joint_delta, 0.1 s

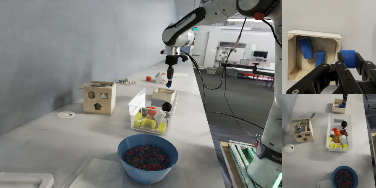R joints -27 14 -17 -105 3 117 -43, 444 -416 142, -5 1 -100, 2 100 1, 25. Camera 355 626 359, 24 -93 -29, -96 -27 8

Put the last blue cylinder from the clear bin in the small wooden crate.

R488549491551513497528475
